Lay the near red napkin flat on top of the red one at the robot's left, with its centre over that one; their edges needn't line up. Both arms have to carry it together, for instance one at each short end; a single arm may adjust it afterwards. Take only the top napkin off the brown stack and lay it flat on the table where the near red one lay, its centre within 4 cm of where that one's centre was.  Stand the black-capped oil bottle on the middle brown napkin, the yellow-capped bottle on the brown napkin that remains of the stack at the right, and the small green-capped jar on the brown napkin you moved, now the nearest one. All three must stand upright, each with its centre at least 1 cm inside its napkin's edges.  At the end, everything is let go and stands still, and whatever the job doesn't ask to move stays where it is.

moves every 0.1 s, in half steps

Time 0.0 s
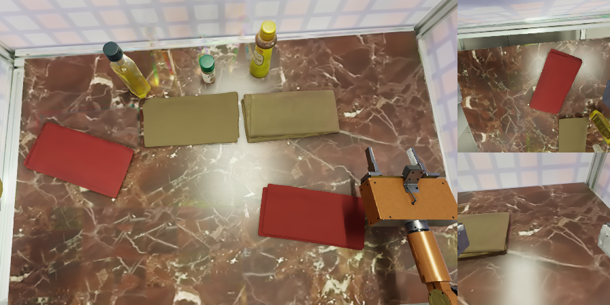C580 R586648280499535594600504499084e594637128 L361592262499600498503502600084e412586264

R500502500498502503500 L511496513498500496500
R504508498494504505500 L521496522496500495500
R504512501490508515495 L541490549493504490492e546462494
R503514502486510520495 L561484570489506485492e559442493
R503516502481510523495 L575482588488510482492
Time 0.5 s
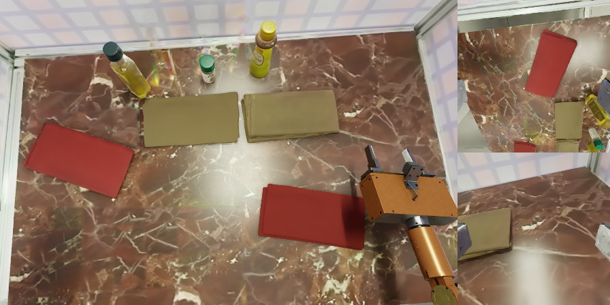C580 R585650281499544590599516493079e589639133 L371589275509599492506508599075e419577263

R504520501476510527500 L584482599490514480494
R503522500475508524494 L587482599493518483493
R501522498477506523495 L588484597493522485494
R502524494474502519494 L590484591497524490492
R503528490471498516495 L591484587502526494493
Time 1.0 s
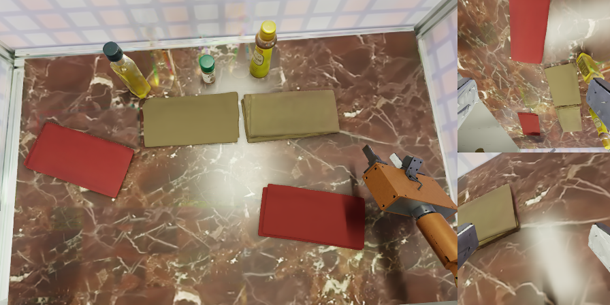C580 R584655280491563578592534483071e587644146 L395584302520597483526511596063e428560263

R502528487472496512494 L591486579504528498492
R502530484470492508495 L593486576507532500494e502480501
R504530481468490504495 L592488568508538506493e495494504
R505526479467490501500 L585494560509542509494
R503526475466488500494 L579500554508546513492
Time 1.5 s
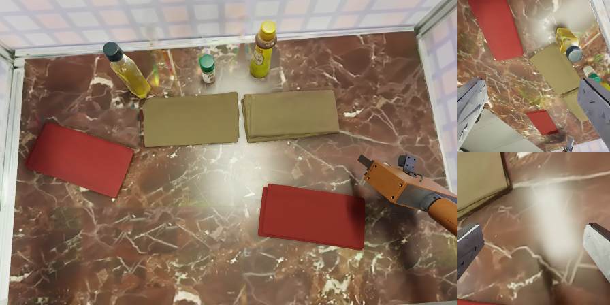C580 R583662275480581555592535482062e596646163 L419581320510598484558507581050e429553263

R504524473465488497495e557494565 L575502546506550516494
R506520470465486494494e557492568 L569510537503554517494e485486511
R508514469465486494495 L561514531502556518495e478486514
R508508469463486493495 L551522522498558520500
R509504470463486493495 L544526514494558523500
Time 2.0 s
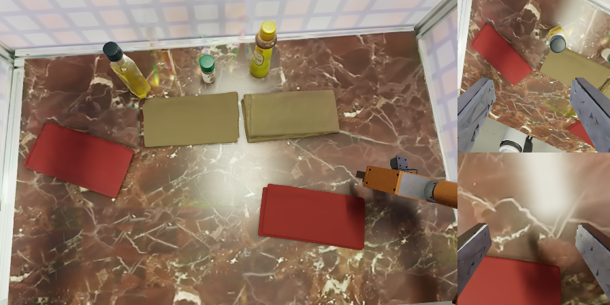C580 R582665266478595521596525485053e607645182 L436584328485598485589520541043e425546265

R510494468461488492494 L540534506489560522500
R512486466461490492495 L534540497488558521500
R513476465462490495494 L531546488487556518500e487466505
R513470465461492497495 L531550480486554517500
R515468469464494499500 L535560468483550517500
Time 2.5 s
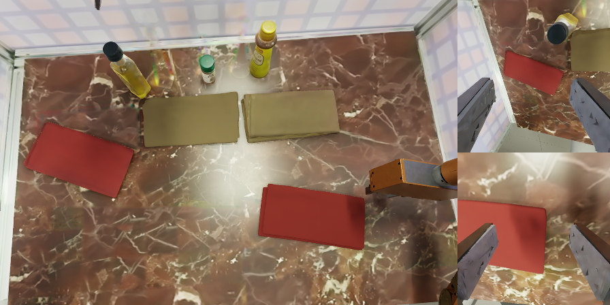C580 R584660256481597483598517489045e610640202 L445594325462592489592536486043e423537266

R514470473470496498500 L536564459482546514500
R510478483480498498500 L539568452485540511500
R508486489486498500500e522486518 L544572445487536508500
R507494493491500499500e527488507 L545572441493528503500
R508500499 L550578437500520500500
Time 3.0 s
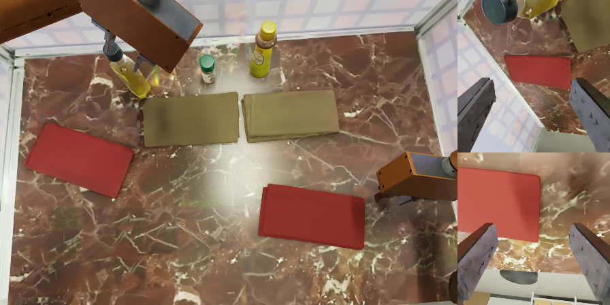C580 R586654253483593469598515490045e613637210 L455613311451587493579540453043e425536265

R506504499 L557586437509512494500
R504504498 L562590441517502490500
R504504498e521494495 L566592442522494483500
R503502500e525492496 L571592445528488478500
R503502500 L574586445526486474500
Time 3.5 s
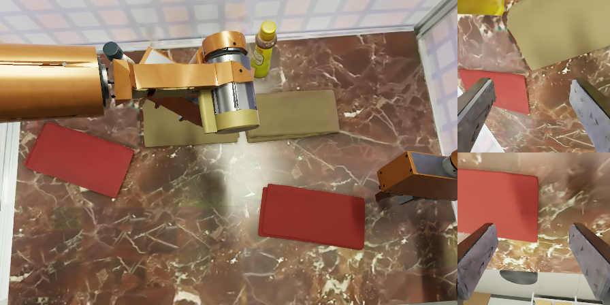C580 R586654253483593469598514489045e616636210 L470635297462592507584538463043e426534264

L575582443522486472500
L581576438514486466500
L587570429508488464500
Re526490499 L591554425496490460500
Re528488498 L591540420486492458500
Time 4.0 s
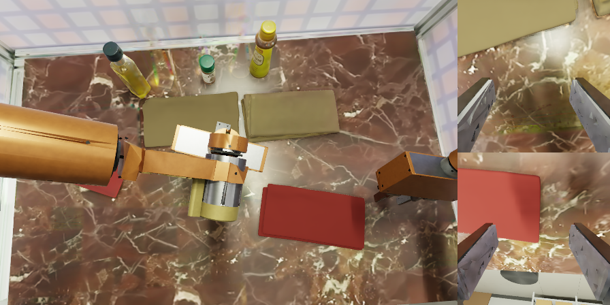C580 R585655253483593469598515489045e617635210 L492652280491599514597512478043e428536263

L588522421472492456500
L587508419462494456500
L572498433462496463500e472526519
L558496443468498470500e482520512
Re523490499 L543494460476496478500
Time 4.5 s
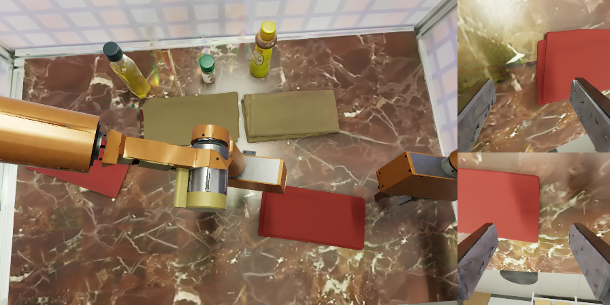C580 R586655253483593469598514489045e619634210 L513654260528595484594470486043e420543269

Re526488499 L527496480485498487500
L514500488492500494500e504500498
L506504495e512488494
L504502498
L502502497
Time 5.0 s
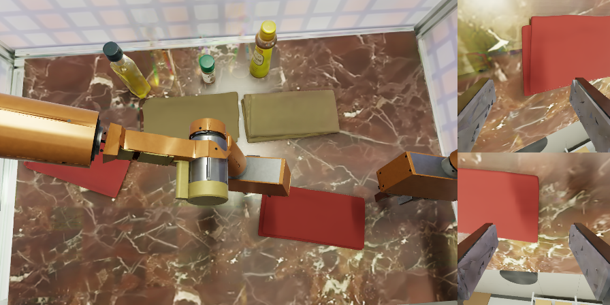C580 R586655253483593468598514489045e621633210 L515653257532592478593466489043e419544269

L504502498
L504502498
hold
hold
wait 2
R499506494 L502508497
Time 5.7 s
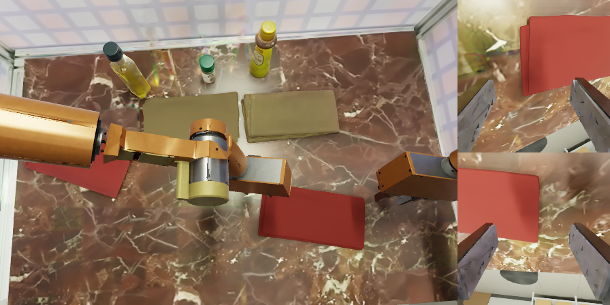C580 R586655253483593468598514489045e622633210 L516653257532592478593465489043e419544269

R497514490 L506516492
R493530478 L509532484e529500484
R490542469500502500500 L513544478e535506478
R489556457500504500500 L516556470
R486562454e508514430 L518564468
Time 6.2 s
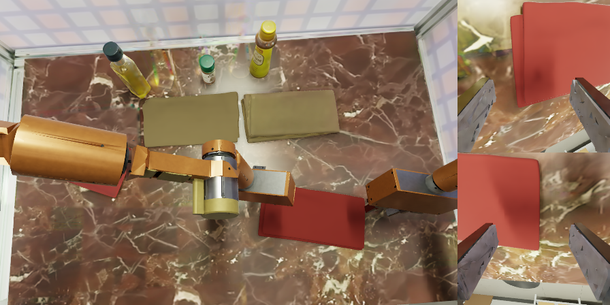C580 R584664247482593469598514487045e622636200 L520662253533592479593464489043e425548265

R487558459 L514560473
R490552466500502500500 L512554476
R495540479 L508538486
R498530489 L504528491
R499518494 L502516497
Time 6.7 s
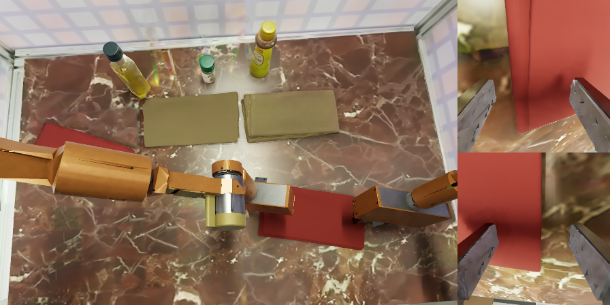C580 R582676239482594470598514486045e623638189 L522674248532592478593465489043e430557261

R498508499 L500510497
R500504500500500500460 L500504500500502500460
R500502500500500500460 L500502500500502500460
R498500499499500502476 L500502500500500500477
R500502500500502500493 L500502500500500500493
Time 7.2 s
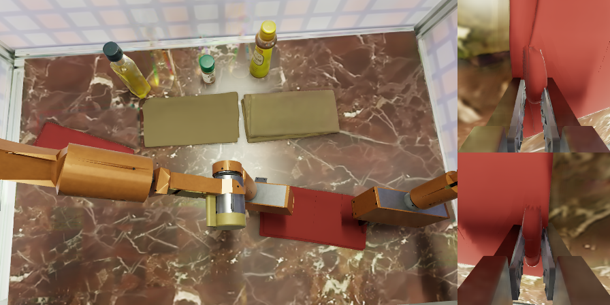C580 R582677239482593469598515487009e623638188 L522675248532592479593465488008e430558261

R500500500500500500493 L500500500500500500493
R500500500500500500493 L500500500500500500493
hold
R497492500 L500492500
R494482501 L500482500
R482466504 L490466503500502500493
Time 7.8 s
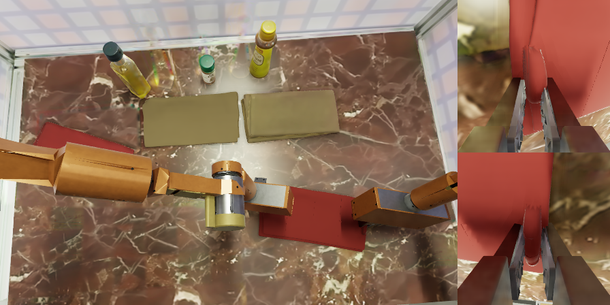C580 R581676239482593469598515486009e623638188 L521675248532592479593465487008e430558261

R473452507500502503493 L483452507502504501493
R450444511 L466442513500504503493
R431438517501502506493 L450436518499504504493
R413448522501502508493 L430448526501504506493
R401460523503500510493 L416460529503504507493
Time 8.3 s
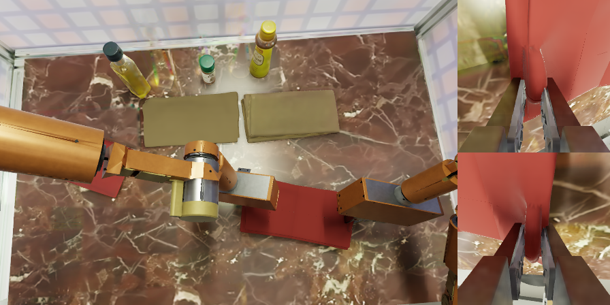C580 R564661242477592469597519484009e609641201 L508660252527594478594469484008e420542268

R393472527503502510493 L402472531501504508493e447438523
R390482527502502511493 L395482533501504508493e444444519
R387492525502502511493 L395488538503504510493
R388494526503502510493 L394492535503502510493
R388494526503502510493 L394496532503502510493
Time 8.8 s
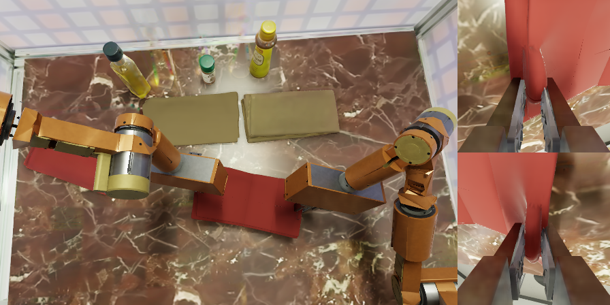C580 R538657248469591472595527482009e589643210 L483656259519596478595477482008e406530273

R387494525503502510493 L391496533504504512493
R389496524501504508493 L394496532504504512493
R387496525503504510493 L390496530504504512493
R387494525503502510493 L389496532505504513493
R388494523501502508493 L392496531506504512493
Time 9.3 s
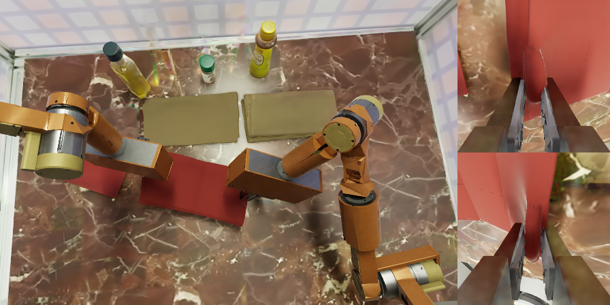C580 R508656255461588474592535480008e570642215 L454656267507598481597489478008e392522276

R385494526501502508493 L391494533507504515493
R387494525503502510493 L391494533507504515493
R391496523504504508493 L392496531507504515493
R386494522503504507493 L390496530508504516493
R386494522503502507493 L395496531508504516493
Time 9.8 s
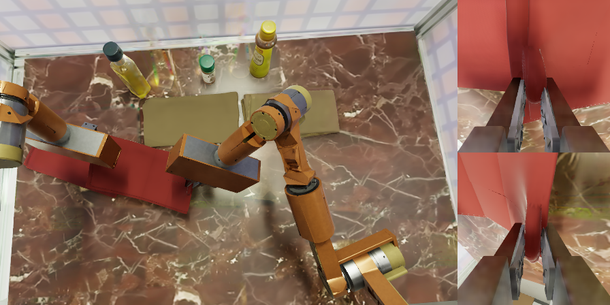C580 R475655262453585478588542477008e550636219 L422655276491599489596505474008e380514275

R387494525503502507493 L392496531508504516493
R388496523503502507493e451470524 L390498530510504517493
R392502521503502507493e455470525 L394502528510504517493e467492498
R398514523503502507493 L399516529510504517493e468508504
R402524521503502507493 L399526529510504517493
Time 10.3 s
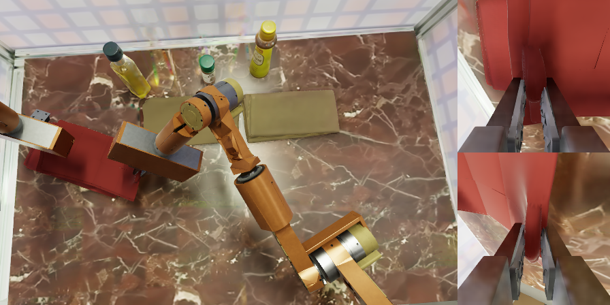C580 R446657269447583481584548474008e537628224 L394656285476597499593523472007e373512274

R418538515504502505493 L411542522508502513493
R433552511502502504493 L423556519507502510493
R455556508e493492507 L446558513504502508493
R472550505e503498507 L464554509503502507493
R489538502 L480538503e487540511
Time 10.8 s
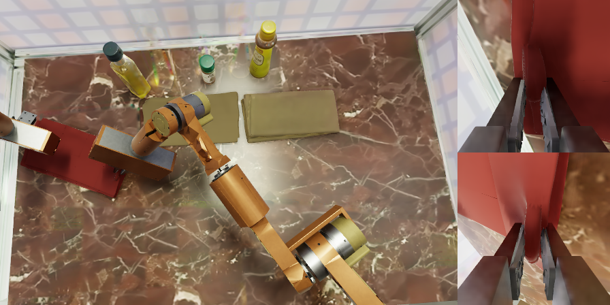C580 R432670271445582483583550474008e531625225 L378669289467594505590533472007e373521277

R497524500 L491526499e484528508
R500510500 L496512499
hold
hold
hold
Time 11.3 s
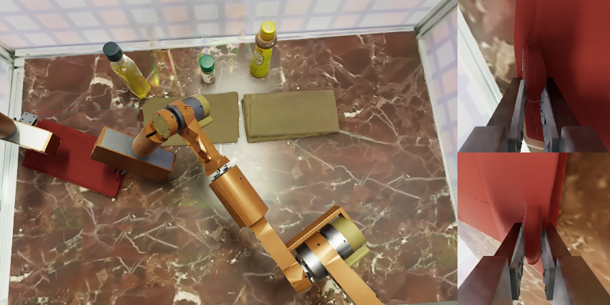C580 R432672271445582483583550474008e531625225 L376672290467594505590533472007e371524278

hold
R500500500502500501519 L500500500500500500519
R500500500502500501519 L500498500500500500519
R502490501500500500507 L502490501500500500508
R502482501 L502482501
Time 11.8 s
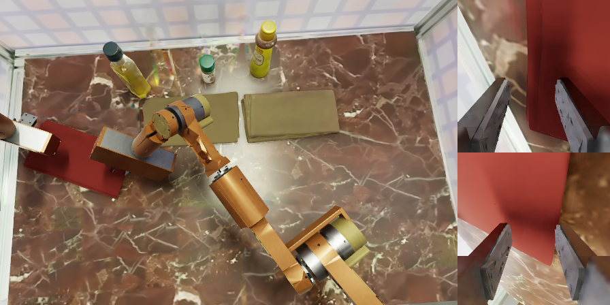C580 R432671271445582483582550474027e532626224 L376671289467594504590533471025e372523278

R517470504501504498500 L514468505503500500500
R531462508502508497500e526510509 L526456509507502500500
R556462515505518489500e538518505 L552452517514506500515
R577464520506528485500 L570456523520508499515e543470489
R600476522508536479507 L593462532528512498514e556484491
